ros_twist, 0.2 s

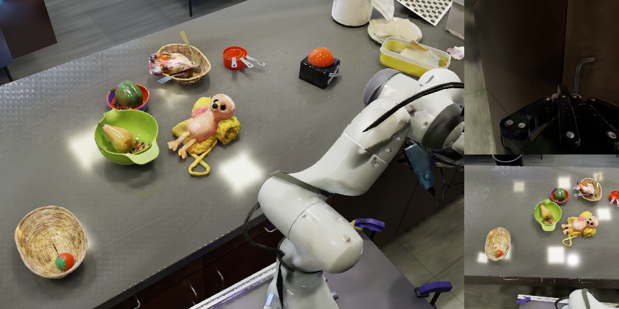R 225 -617 -114, 63 3 -77, 77 3 63, 0. Camera -443 454 1118, 58 -35 -73, -52 -85 0

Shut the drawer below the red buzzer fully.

twist: {linear: {x: -0.056, y: -0.001, z: 0.018}, angular: {x: 0.01, y: 0.22, z: -0.01}}
gripper: {position: 0.040}
